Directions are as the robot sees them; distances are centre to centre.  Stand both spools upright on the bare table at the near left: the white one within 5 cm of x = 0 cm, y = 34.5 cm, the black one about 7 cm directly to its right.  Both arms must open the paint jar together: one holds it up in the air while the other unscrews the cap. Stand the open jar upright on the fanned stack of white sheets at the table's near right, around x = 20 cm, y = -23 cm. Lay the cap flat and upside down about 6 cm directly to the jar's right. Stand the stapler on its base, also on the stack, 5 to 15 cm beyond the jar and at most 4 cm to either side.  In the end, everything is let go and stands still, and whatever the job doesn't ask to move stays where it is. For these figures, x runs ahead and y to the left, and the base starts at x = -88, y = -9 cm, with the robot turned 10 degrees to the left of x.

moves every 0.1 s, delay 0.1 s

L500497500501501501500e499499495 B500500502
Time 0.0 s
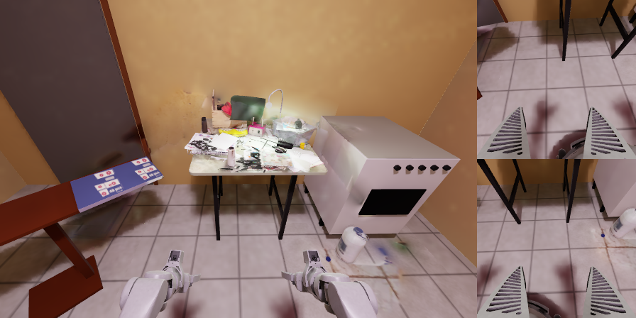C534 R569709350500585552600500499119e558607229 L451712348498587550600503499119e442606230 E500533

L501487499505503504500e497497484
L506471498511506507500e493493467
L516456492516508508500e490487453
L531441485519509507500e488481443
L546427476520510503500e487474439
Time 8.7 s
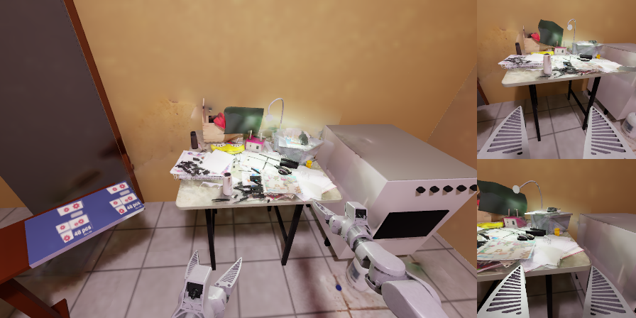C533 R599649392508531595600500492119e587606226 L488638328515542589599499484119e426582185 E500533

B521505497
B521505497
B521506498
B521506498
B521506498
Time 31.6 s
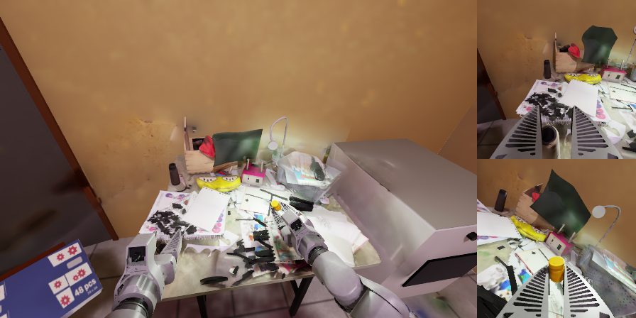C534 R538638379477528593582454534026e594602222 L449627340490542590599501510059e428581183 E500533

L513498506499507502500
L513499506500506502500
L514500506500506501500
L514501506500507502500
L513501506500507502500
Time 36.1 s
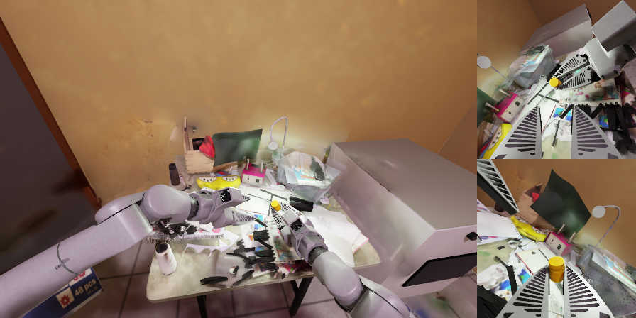C534 R538638379477528593582454534026e594602222 L513627365565559549523546414059e393577269 E500533

L508493513507515512500
L508493514507515512500
L509494513507515511500
L509493513507515511500
L510494511506515512500
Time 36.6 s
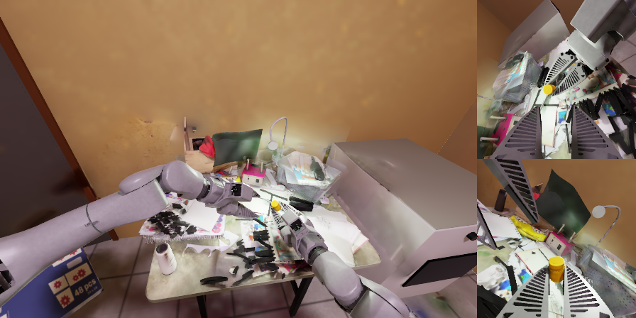C534 R537638379477528593582454534026e594602222 L518627368564568537488556418059e396569285 E500533

L511493512506515512500
L512492512507515511500
L511493511507516511500
L511494510506516511500
L512494511506515511500
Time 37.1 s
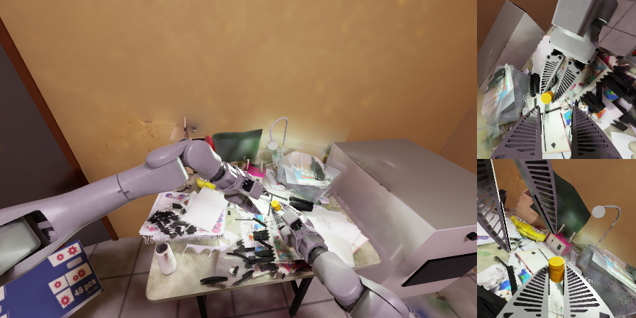C534 R537638379477528593582454534026e594602222 L524627370557578526454557432059e404562299 E500533

L512495510507515511500
L512496510506515510500e519471527
L511497509505514510500e519468526
L507490513506509507500
L507495509504507505500
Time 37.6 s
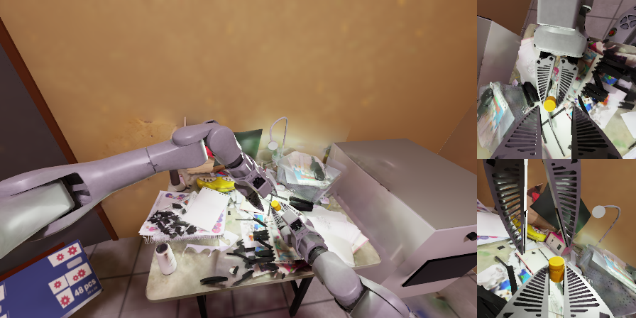C534 R538638379477528593582454534026e594602222 L530627373548585520429551452059e415551311 E500533

L506502506502507505500
L506503505502506505500e513481512
L505502504503504503500e509480509
L504497508503502501500
L503501505
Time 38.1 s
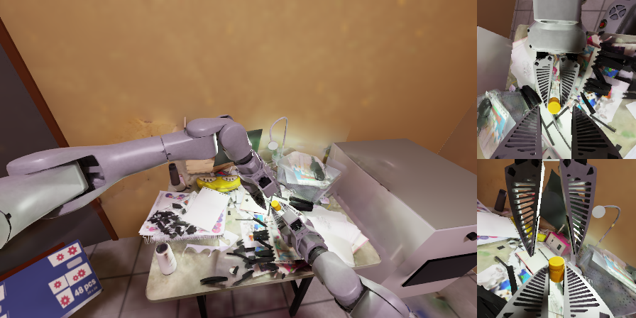C534 R538638379477528593582454534026e594602222 L532628375544588519421548461059e421545316 E500533

L504504502
L503504502e504490504
L502504502501501501500e504488504
L501499507
L502501505
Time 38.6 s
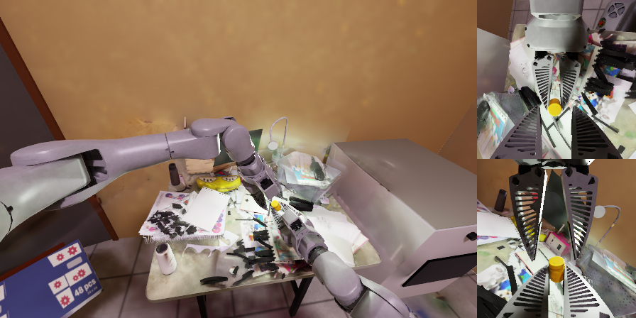C534 R538638379477528593582454534026e594602222 L534630375543588518420547463059e423542318 E500533

L501503503
L501503503
L501503502e503492502
L501503502501501500500e503490503
L501498506
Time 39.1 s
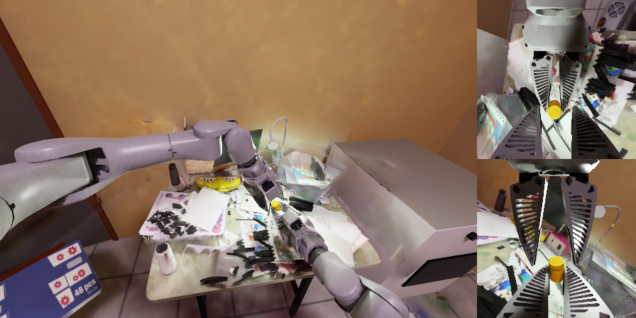C534 R538638379477528593582454534026e594602222 L535632375543588518420547463059e424541319 E500533

L500500504
L501503501
L502503501
L502503501500501501500
L502503500e505494502
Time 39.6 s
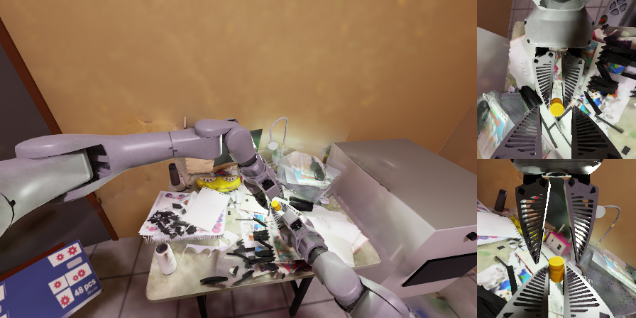C534 R538638379477528593582454534026e594602222 L535632376543588519420547463059e425539319 E500533

L501503501
L501500503
L501501502
hold
hold
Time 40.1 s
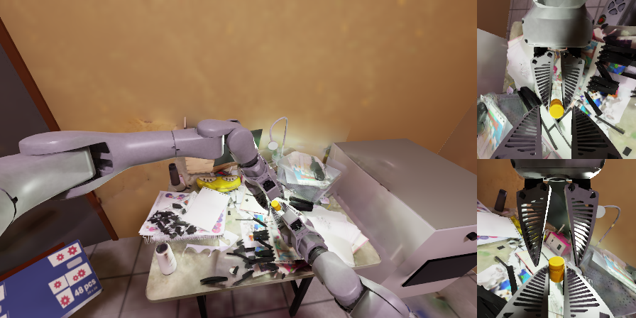C534 R538638379477528593582454534026e594602222 L536633376543589518419546464059e426538320 E500533

hold
hold
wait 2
L500500500500500500460
L500500500500500500460
L500500500500500500461
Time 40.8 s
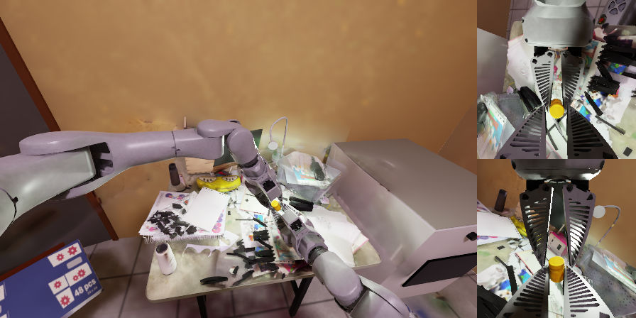C534 R538638379477528593582453534026e594602222 L536633377543589518419546464033e426538320 E500533

L500499500500500500475
L500499500500500500476
L500500500500500500476
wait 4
L500500500498496499490
L500500500496492498490
L500499500494487497490
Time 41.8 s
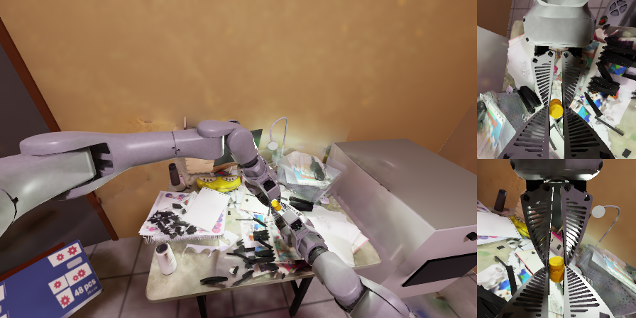C534 R538638379477528593582453534026e594602222 L536633377543589518421546460026e426539320 E500533

L500499500492483496490
L500500500492482496490
L500500500492482496490
L500500500491481496490
L500500500491482496490
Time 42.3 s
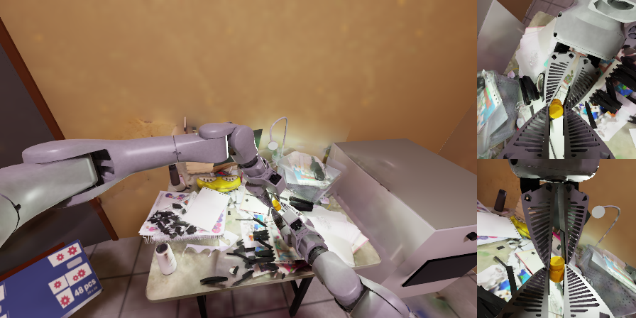C534 R538638379477528593582453534026e594602222 L536633377543589518440543433026e426542319 E500533

L500500499492482496490e502502500
L500499499492482496490e502502500
L500498500492482496490
L501499500491482496490
L501500500492482496490
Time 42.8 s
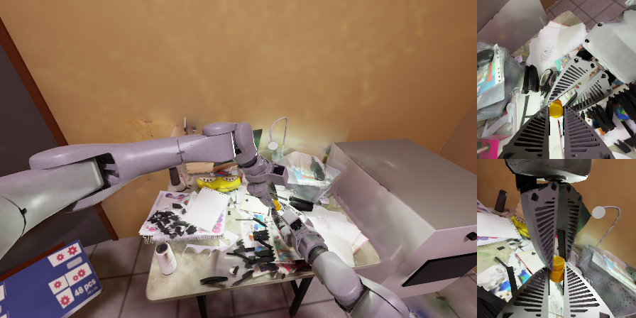C534 R537638379477528593582454534026e594602222 L535633377543589518468533411026e427545319 E500533

L501500500492482496490
L501500499492482496490
L501499499491482496490
L500500499491482496490
L501500499492482496490
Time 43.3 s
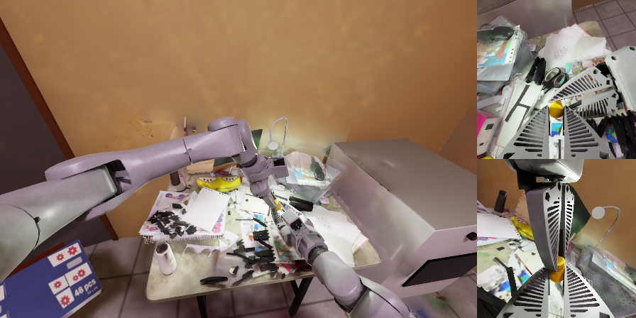C534 R537638379477528593582454534026e594602222 L535632377543589518501519402026e430550318 E500533

R501502499 L501500499492482496490
R500502499 L501500499491482496490
R500502499 L501501499491482496490
R500502499 L500501499492482496490
L498496500491480496490e494469507
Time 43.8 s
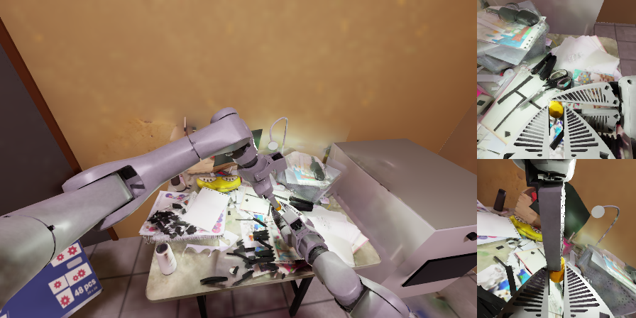C534 R538638379477528593582453534026e594602222 L535633377543588518531504405026e434554318 E500533

R498500499 L496494500489477495490e496476505
R498499499 L496493500488475495490e498486503
R498499499 L496494500488474495490e500498500
L496494500488474495490
L497495500488475495490
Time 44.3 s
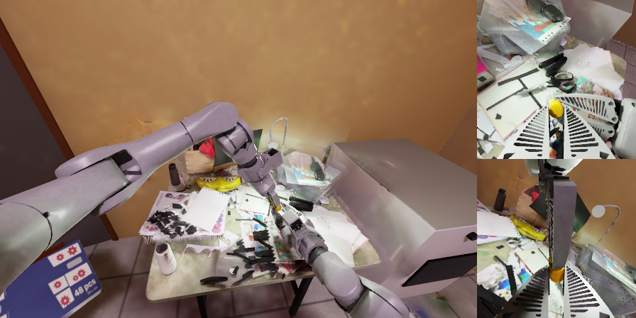C534 R538639379477528593582453534026e594602222 L535631376543588518558488419026e433548320 E500533

L497498499489479496490
L497502495490483496490e492494499
L496496497495489498490e486482501
R499497501 L489484506499493499490
L493488504500497499490
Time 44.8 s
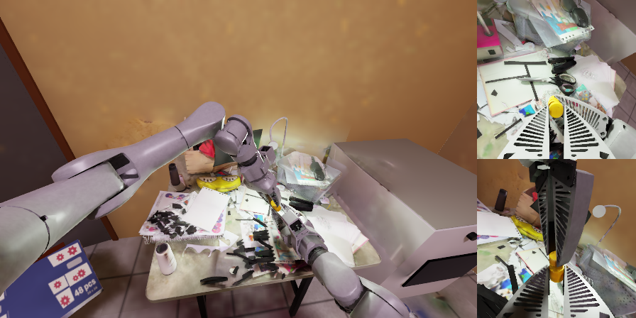C534 R537639378477528593582454534026e594602222 L534629375543589517577474441026e431550319 E500533

L497497502
hold
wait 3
R506502498499500501490 L503499499502502498490
R512503496499501503490 L506499499504503496490
R514504494498502504490 L506502496505504495490
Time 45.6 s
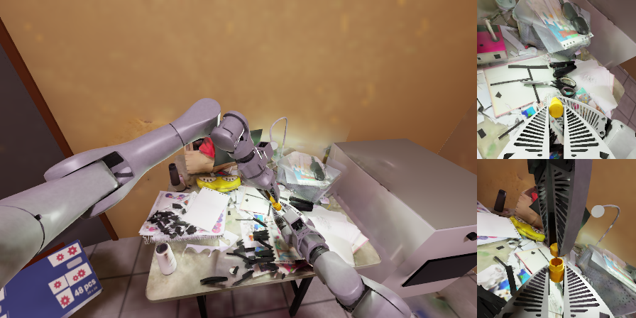C534 R539638379477528593582455534026e594601222 L533627376545587519576473441026e428549318 E500533

R514507493498502503490 L506503496505504495490e484499494
R514506494499502503490 L506504495504504495490e484494495
R515506494498502504490 L504497503506504495490
R515507494498502504490 L505499500506504496490
R514506494498502503490 L506501496505504496490
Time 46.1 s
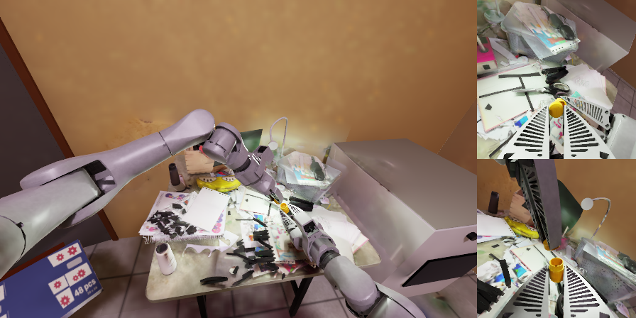C534 R546639376478528593586461532026e595600218 L537627375555580523569473433026e421551315 E500533

R515507493498502503490 L507501497504504495490
R515506494499502504490 L507502497504504495490
R514507493498502504490 L506502497505504495490
R514507494498502503490 L506502496505504495490
R514505494498502503490 L506502496504504495490
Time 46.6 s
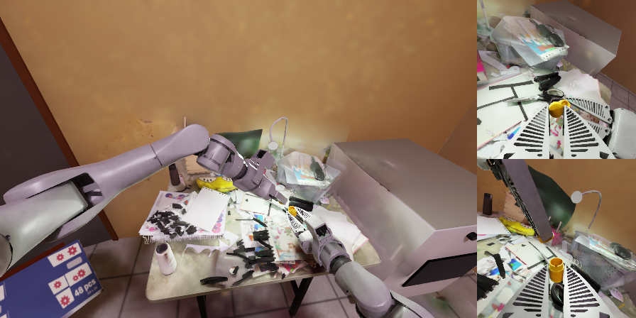C534 R553641374480529594590468530026e596598214 L540627375564573526561473426026e417555311 E500533

R515506494498502504490 L506503496504504495490
R515506493499502504490 L506502497505504495490
R515506493499502503490 L506502496505504495490
R515507494498502503490 L506502496504504495490
R515506494498502504490 L507503496504504495490
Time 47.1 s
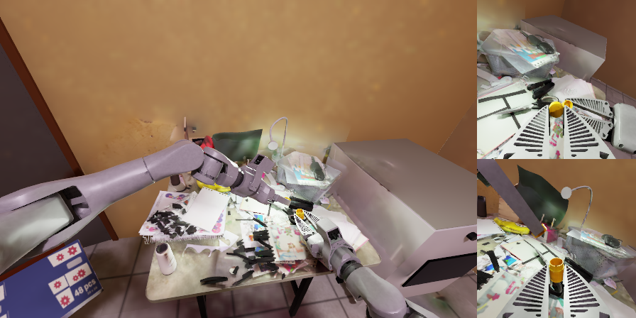C534 R559642372481529594593474527026e597596211 L544627374572564527553474419026e412558308 E500533

R515506494498502504490 L507502497505504495490
R515506494498502504490 L506502496505504495490
R515506494498502504490 L506502496505504495490
R515506493499502504490 L507502496505505496490
R515506493499502503490 L507502496504505496490
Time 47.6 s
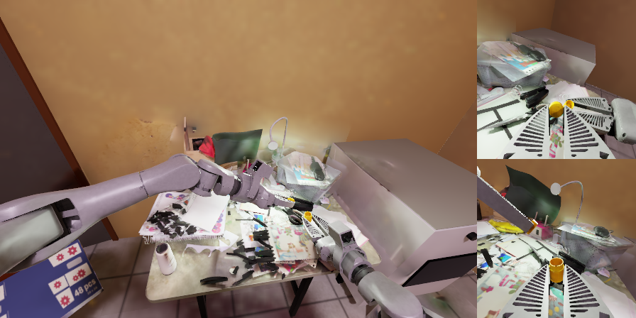C534 R566644370481529594595481525026e597595208 L548627373580554527545478413026e410561305 E500533

R515506494498502503490 L506502498504504495490
R515506494498502504490 L505503498505503495490
R515506494498502504490 L505503497505504495490
R515506494498503504490 L506503497504504495490
R515505494499503504490 L506503498504504495490
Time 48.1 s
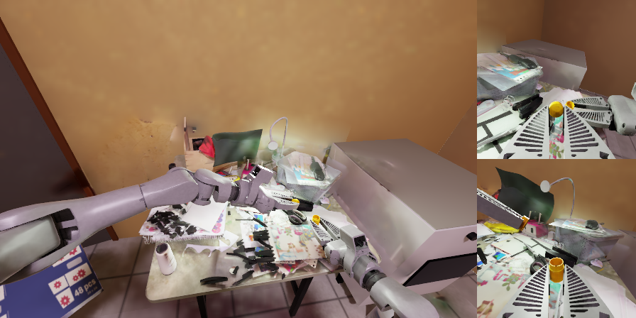C534 R573645367482530594597488522026e598593205 L551627372586544525536482408026e410564303 E500533

R515506494499502504490 L508502497505504495490
R516506494498502503490 L508502497505504495490
R516506494498502503490 L508502496505504495490
R515507494498502504490 L507502496505504495490
R510505495499502502490 L505502496502503497490
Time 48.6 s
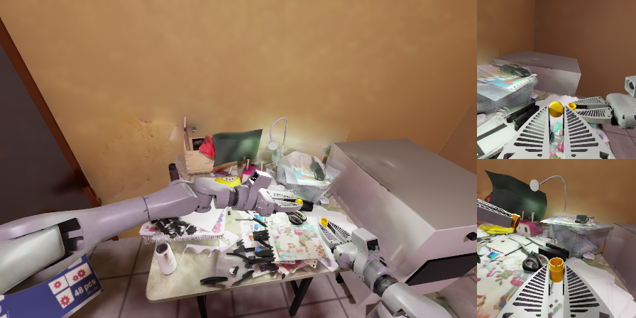C534 R580647365483531594598495519026e598592204 L554627371591533523528487405026e412569302 E500533

R509506496499502501490 L504503497502503498490
R510507496499501502490 L505502498503503497490
R512507496499501502490 L506502497504503496490
R511507496499502502490 L506502496503503497490
R507505497 L504502497
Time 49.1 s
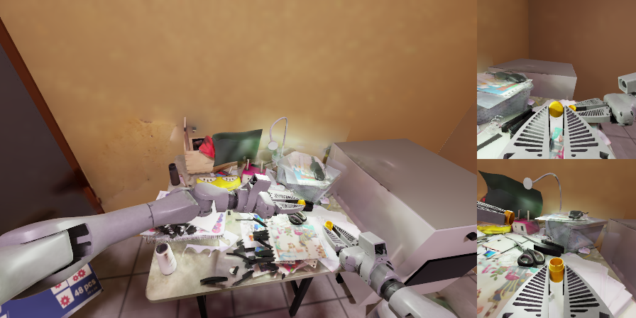C534 R584649364484531594598498517026e597592203 L556627371594527520523491403026e415571302 E500533

R505506498 L504501498502502498490
R505507498 L504502497503502498490
R505507498 L504503496502502498490
R504506498 L504502496502503498490
R503506499 L504502497502502498490
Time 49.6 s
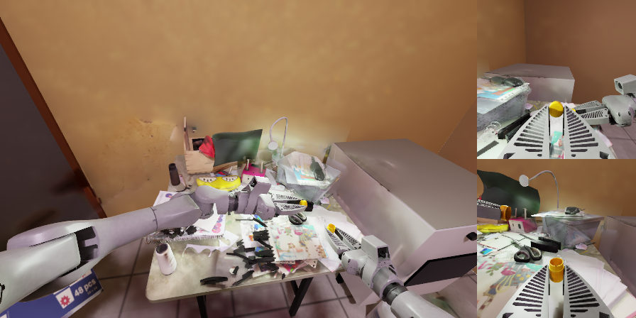C534 R587652363485532594599499516026e597593203 L558627370596522518520494402026e418573302 E500533

R503506499 L504502498502502498490
R503505499 L504502497
R502505499 L503502497501501499490
R501504499500500501490 L503502497501502499490
R502504499 L503502497
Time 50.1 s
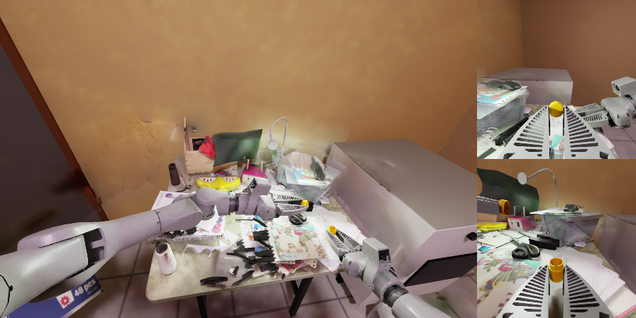C534 R588654362485532594599500516026e596593203 L559627370597519516517496402026e421575302 E500533

R502504499 L503501497501501499490
R502503499 L502501498
R501503499 L502502497501501500490
R501503499 L502502497501502500490
R501503499 L502502497
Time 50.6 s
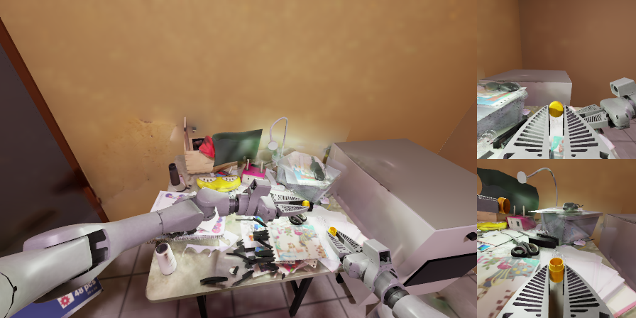C534 R588655362485532594599500516026e596594204 L560627369597517515516497401026e422576303 E500533

R501503499 L502500499501501499490
R501503499
R501503499 L502501499502501499490
R501504499 L502501498
R501504499 L502501498501501499490
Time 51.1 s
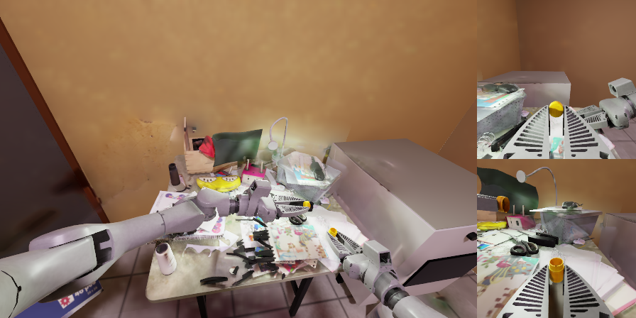C534 R589656362485532594599501516026e595594204 L560627369598516514514499401026e424576303 E500533

R501503499 L501501498
R500503499 L501501499501501499490
R500503499
hold
hold
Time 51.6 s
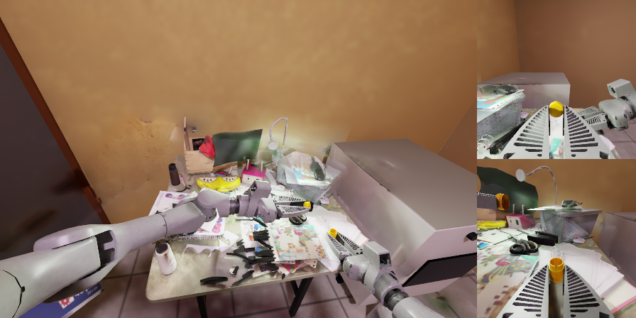C534 R589657362485532594599501516026e595594204 L561628369598515513513500401026e425577303 E500533

hold
hold
hold
hold
hold
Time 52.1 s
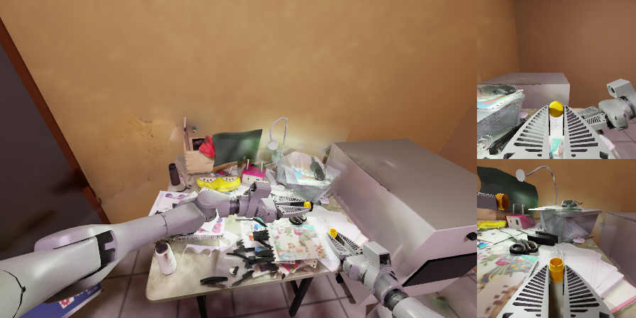C534 R589657362485531594599500516026e595594204 L561628369598514513513500401026e425577303 E500533

R500500500500500500521
R500500500500500500521
R500500500500500500518
hold
hold
hold
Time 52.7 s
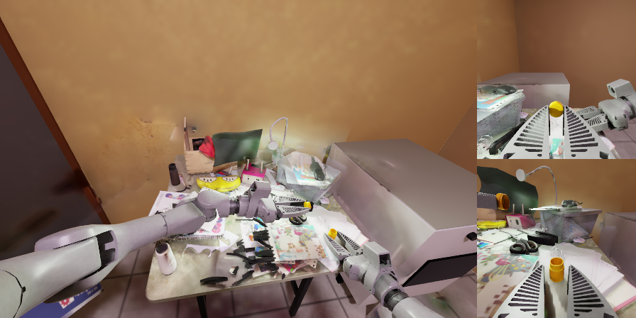C534 R589658362485531594599500516044e595594204 L561628369598514513513500401026e425577303 E500533

hold
R500494499
R500488499
R501485498
R501486498
R501487498
R501486498
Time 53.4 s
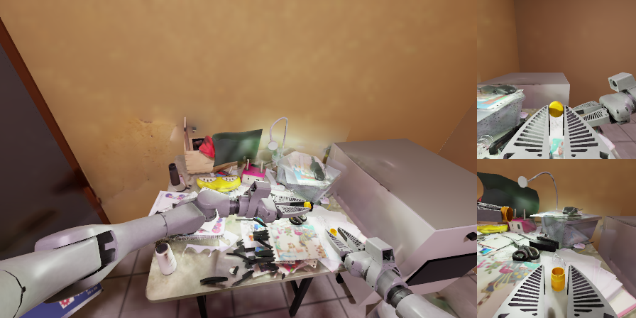C534 R588651362484531594599500516044e597592202 L561628369598514513513500401026e425577303 E500533

R501486497
R499487498498500505500
R497487498496499509500
R495487498496498509500
R493490499495498513500
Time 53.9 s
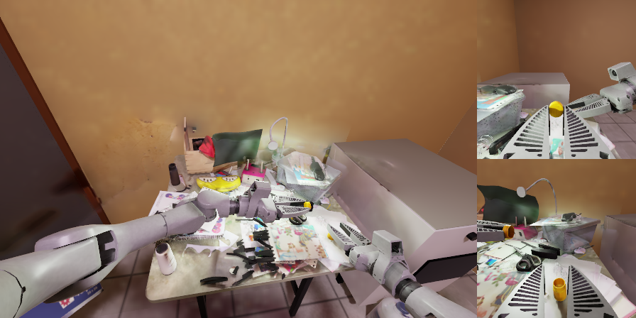C534 R588644362481532593598509517044e599590201 L561628369598514513513500401026e425577303 E500533

R491491499494498517500
R491492501494497518500
R491492502494497519500
R494494502494497518500
R493494502494497518500
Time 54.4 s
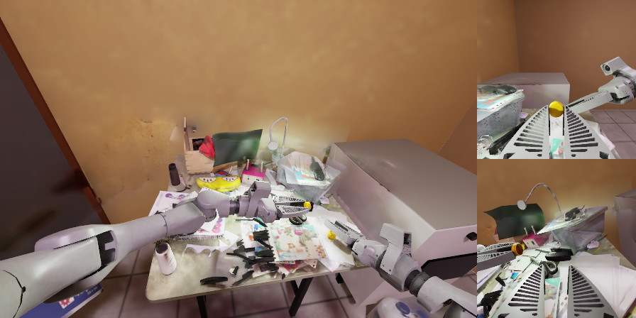C534 R583640361467532589589542519044e602589204 L561628369598514513513500401026e425577303 E500533

R494494503493498518500
R494494503494497518500
R493493503494497518500
R494493503494498519500
R493493503494497519500
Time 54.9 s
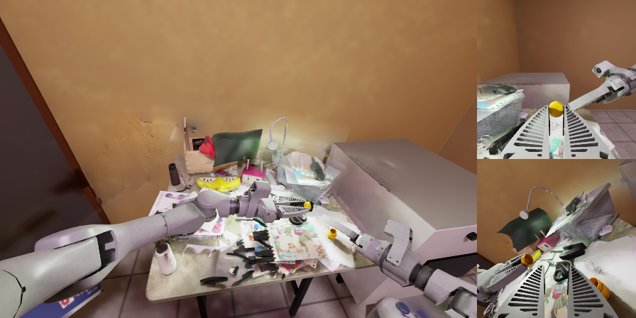C534 R579637362452526584568571517044e604591211 L561628369598514513513500401026e425577303 E500533

R493494503494497518500
R492493503494497518500
R492493503494497519500
R493492503494497519500
R493492504494497519500
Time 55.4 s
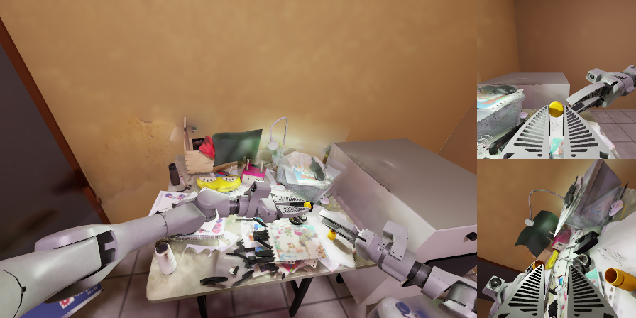C534 R574634363441515579539592511044e605594221 L561628369598514513513500401026e425577303 E500533

R493492504494497518500
R494491504494498518500
R493490504494498518500
R492492504495498517500
R494493504497498512500
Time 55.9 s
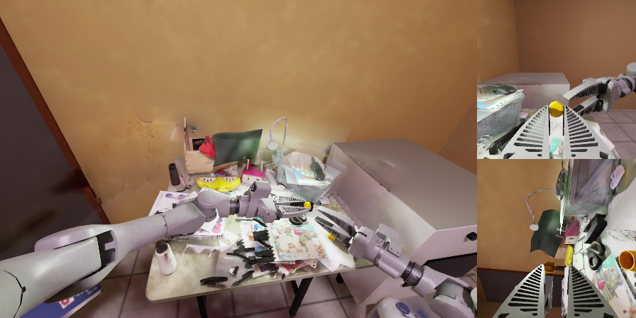C534 R570631364434502575506600502044e603597231 L561628369598514513513500401026e425577303 E500533

R496493505498499508500
R495493506498500507500
R494496505498499506500
R494497504498499505500
R496495505499500505500
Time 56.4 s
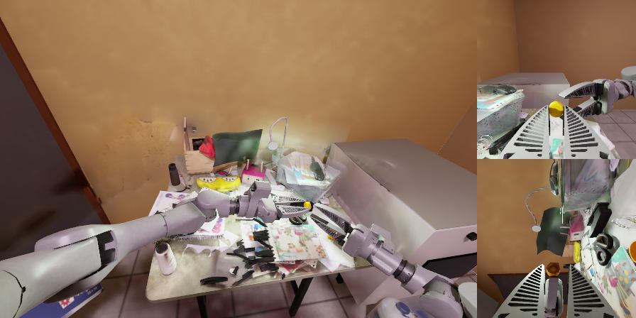C534 R567629366433496574493600499044e601599237 L561628369598514513513500401026e425577303 E500533

R495497503499499504500
R497497503499499504500
R498496504
R497497503
R497497503
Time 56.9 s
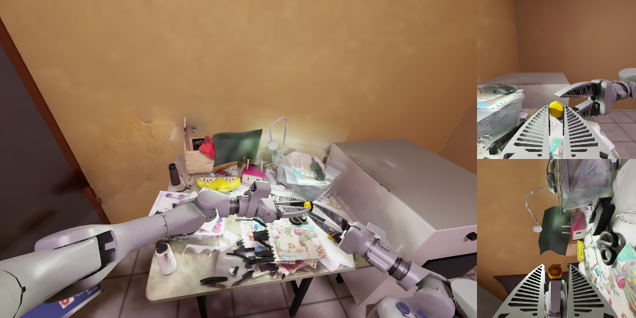C534 R565629368432493573487599497044e600600241 L561628369598514513513500401026e425577303 E500533

R497498502
R497497502
R497497503
R498498503
R498498503
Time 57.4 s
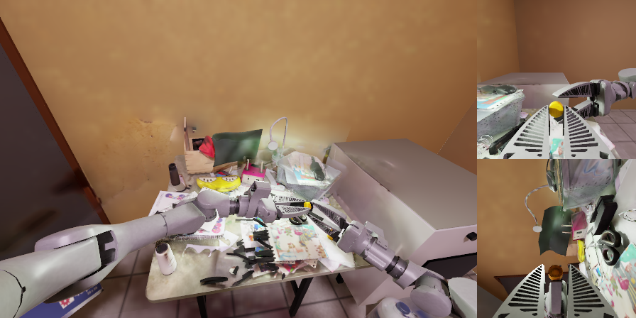C534 R564628369432493573487599497044e600600241 L561628369598514513513500401026e425577303 E500533

R498498503
R498499503
R498498503
R498498503
R498498503
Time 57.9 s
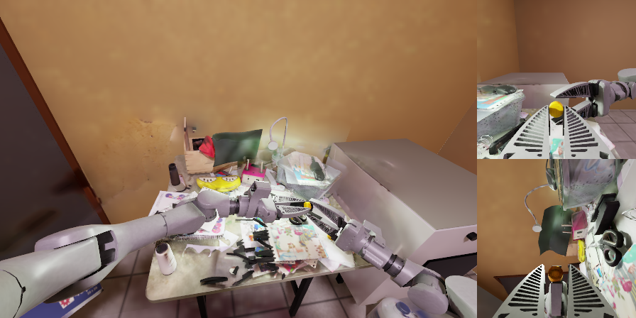C534 R563628370432493573487599497044e599600242 L561628369598514513513500401026e425577303 E500533

R498498503
R499498502
R500498501
R501498501
R501498501
hold
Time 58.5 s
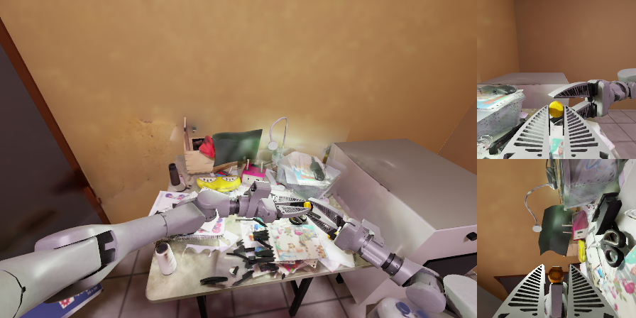C534 R563628371432493573487599497044e599601242 L561628369598514513513500401026e425577303 E500533

hold
R500499500500500501493
R500499500500500501493
R500500500500500500486
R500500499500500500486
R500500499500500500486
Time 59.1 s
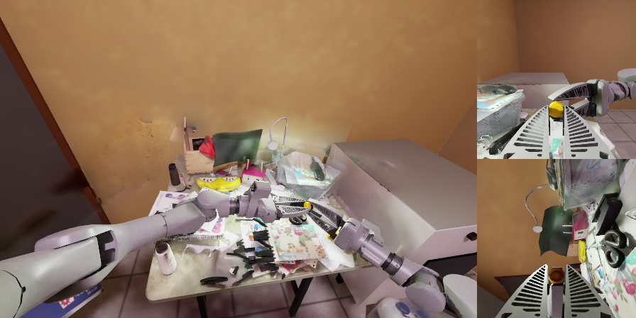C534 R563628371432493573487599497029e599601242 L561628369598514513513500401026e425577303 E500533

R500499499500500500486
R500500499500500500486
R500500500500500500493
R500500500500500500493
R500500500500500500493
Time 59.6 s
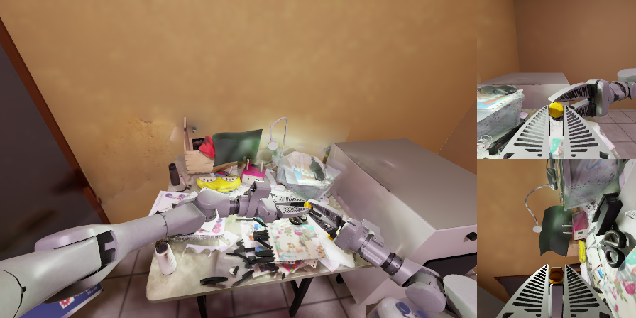C534 R563628371432493573487599497026e599601242 L561628369598514513513500401026e425577303 E500533

hold
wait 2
L500500500500500500520
L500500500500500500520
L500500500500500500518
hold
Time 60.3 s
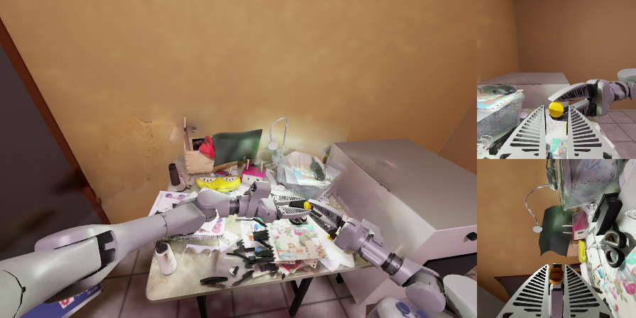C534 R563628371432493573486599497026e599601242 L561628369598514513513500401042e425577303 E500533

hold
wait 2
R504501499501500496490 L494499499
R507503498502500491490 L489498498
R510506497502500488490 L485497497
R510508497502499487490 L484496499
